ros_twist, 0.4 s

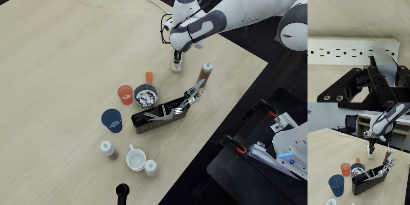R 638 11 60, -2 1 -100, -66 75 2, 23. Camera 237 549 894, 33 -30 -90, -69 -73 -1

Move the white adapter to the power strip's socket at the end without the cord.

twist: {linear: {x: -0.007, y: 0.011, z: -0.010}, angular: {x: 0.00, y: -0.01, z: 0.00}}
gripper: {position: 0.000}
